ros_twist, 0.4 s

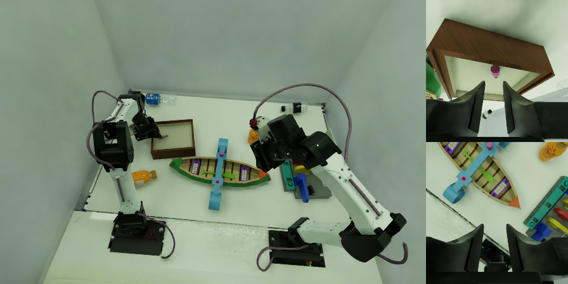R 197 -136 275, 43 37 -83, 65 -76 0, 37. L 411 310 87, 6 -12 -99, 88 48 0, 29. Camera -195 21 944, 56 2 -83, 7 -100 2

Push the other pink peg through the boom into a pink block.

right_twist: {linear: {x: 0.000, y: 0.000, z: 0.000}, angular: {x: 0.00, y: 0.00, z: 0.00}}
right_gripper: {position: 0.038}
left_twist: {linear: {x: 0.004, y: -0.001, z: -0.016}, angular: {x: 0.00, y: 0.00, z: 0.00}}
left_gripper: {position: 0.030}
